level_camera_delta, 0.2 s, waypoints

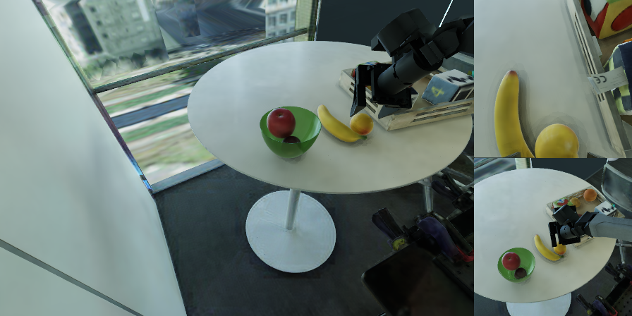R 309 390 506, -11 81 58, 99 15 -3, 74. Camera 457, -7 72 69, 100 9 0

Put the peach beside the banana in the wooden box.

R500526504498503499500
